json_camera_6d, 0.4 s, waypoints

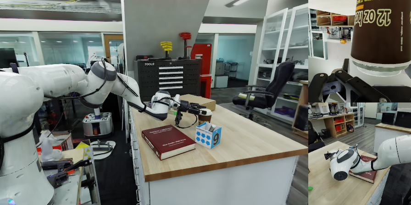R 322 50 926, 95 19 -24, 29 -27 92, 88. Camera 439, -2 -96 -28
{"arm": {"position": [0.322, 0.050, 0.926], "rotation": [-0.105, 0.944, 0.314, 0.289, -0.273, 0.918], "gripper": 0.088}}

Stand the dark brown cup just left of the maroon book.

{"arm": {"position": [0.276, 0.029, 0.929], "rotation": [-0.277, 0.899, 0.341, 0.260, -0.271, 0.927], "gripper": 0.088}}
